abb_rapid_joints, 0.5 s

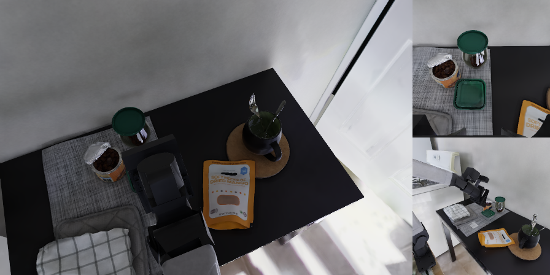R joints 0 81 55 -14 -1 -1, 384 0 169, 76 2 -64, 3 -100 1, 49. Camera 152 -6 780, 44 -18 -88, -37 -93 0
MoveAbsJ [-0.3,81.2,55.3,-14.3,-1.1,-1.4], vmax, fine, tool0;
g_MoveTo 49.4;

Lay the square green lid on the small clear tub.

MoveAbsJ [0.1,76.5,55.6,-19.4,0.3,0.1], vmax, fine, tool0;
g_MoveTo 50.1;
